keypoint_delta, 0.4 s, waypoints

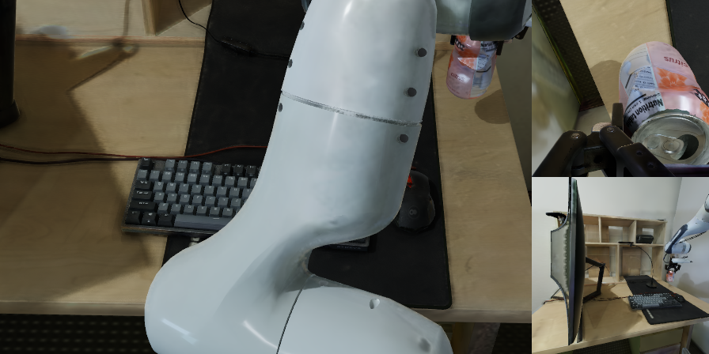R 317 818 1086, 4 99 16, -94 -2 35, 65. Camera 985, 0 71 70, 100 0 0

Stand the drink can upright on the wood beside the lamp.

R530574541499499492512502500
